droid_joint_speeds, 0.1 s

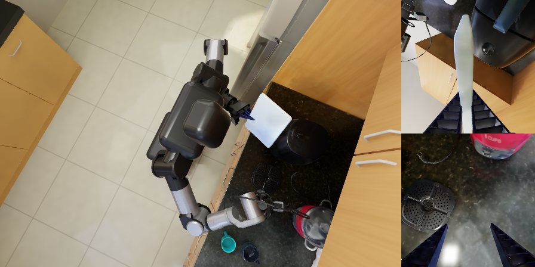R joints -57 -50 19 -105 -60 98 -66, 484 -196 130, 45 18 -87, 37 -93 0, 75. L joints 19 63 -52 -130 52 -67 -69, 260 180 196, 87 -32 38, 45 83 -33, 14. Camera 129 -209 1353, -8 17 -98, 91 41 0

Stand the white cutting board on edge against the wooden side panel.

[0.00, 0.00, 0.00, 0.00, 0.00, 0.00, 0.00, 0.28, 0.72, -0.06, 0.62, 0.20, -0.40, -0.61, 0.06, 1.00]
